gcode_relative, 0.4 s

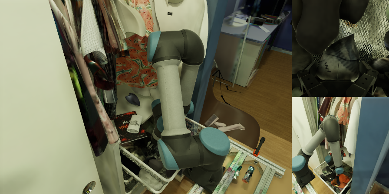R 335 -72 -158, 27 -7 -96, 0 100 -7, 85. Camera -105 535 846, 49 -60 -63, -77 -64 0

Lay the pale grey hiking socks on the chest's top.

G91 G1 X-0.6 Y0.4 Z3.8 A0.0 B0.0 C0.0 S60.2
